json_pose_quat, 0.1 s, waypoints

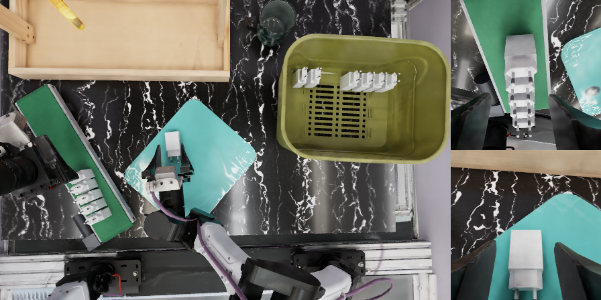R 329 115 64, 99 8 -10, 8 -100 2, 56. L 267 341 156, 12 1 -99, 38 -93 4, 56. Camera 313 0 741, 1 -4 -100, -2 -100 4
{"right": {"position": [0.329, 0.115, 0.064], "rotation": [0.020, -0.739, -0.036, -0.672], "gripper": 0.056}, "left": {"position": [0.267, 0.341, 0.156], "rotation": [0.007, 0.979, 0.193, 0.059], "gripper": 0.056}}

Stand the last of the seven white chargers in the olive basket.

{"right": {"position": [0.329, 0.116, 0.049], "rotation": [0.020, -0.741, -0.036, -0.671]}, "left": {"position": [0.266, 0.341, 0.156], "rotation": [0.005, 0.979, 0.193, 0.064]}}
